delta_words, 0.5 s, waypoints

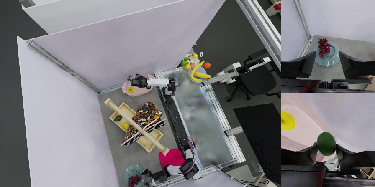R 1 1231 444, -18 77 62, 37 -53 76, 65. L 23 1286 -513, -93 6 -35, -36 -11 93, 85. Camera 1432, 0 97 23, 100 0 0

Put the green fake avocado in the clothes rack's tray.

R left 73 up 23 near 146 tipnear 3 ccw 32 tipleft 10 close 29 L left 1 up 1 tipaway 0 open 1
